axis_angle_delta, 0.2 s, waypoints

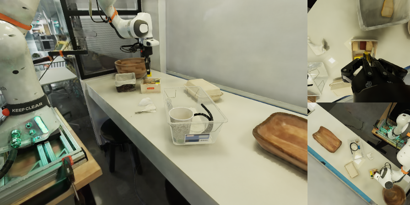R 655 103 128, 1 -2 -100, 69 72 0, 14. Camera 19 -696 406, 57 69 -45, 75 -66 -6

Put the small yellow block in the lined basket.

position: -3.8 4.4 2.1; rotation: -0.88 0.42 -0.23 4.5; gripper: 0.0
